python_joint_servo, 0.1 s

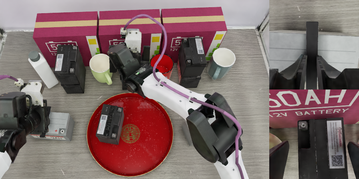R joints 41 131 104 -11 33 26, 500 27 98, 85 3 -53, 1 -100 -4, 82. L joints -1 61 38 -26 1 1, 272 300 106, 64 -3 -77, -4 -100 1, 15. Camera 1 0 858, 45 1 -89, 0 -100 -1
right.servo_j([0.711, 2.289, 1.809, -0.191, 0.572, 0.446])
right.gripper.move(0.082)
left.servo_j([-0.012, 1.069, 0.658, -0.455, 0.019, 0.016])
left.gripper.move(0.015)

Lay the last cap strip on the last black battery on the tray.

right.servo_j([0.707, 2.307, 1.777, -0.216, 0.543, 0.439])
left.servo_j([-0.010, 1.075, 0.649, -0.449, 0.027, 0.012])
left.gripper.move(0.000)
